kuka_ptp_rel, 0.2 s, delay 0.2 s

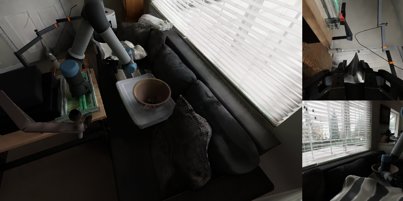R joints -189 -53 121 -70 -58 98, 241 232 390, -75 66 -4, 5 11 99, 26. Camera 202 -972 1180, 24 60 -76, 92 -38 -1

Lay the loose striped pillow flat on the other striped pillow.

PTP_REL {A1 0.14, A2 6.26, A3 -3.01, A4 1.88, A5 0.04, A6 -1.11}
GRIP(0.3)
